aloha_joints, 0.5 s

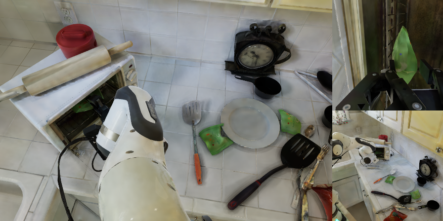R joints 30 21 -16 -111 139 148 -55, 731 246 100, 77 56 -30, 23 19 95, 44. Camera 212 84 786, 54 -10 -84, -19 -98 -1
[0.528, 0.366, -0.273, -1.934, 2.422, 2.587, -0.959, 0.50]

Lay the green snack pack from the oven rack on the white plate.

[0.530, 0.400, -0.263, -1.881, 2.396, 2.625, -0.896, 0.51]
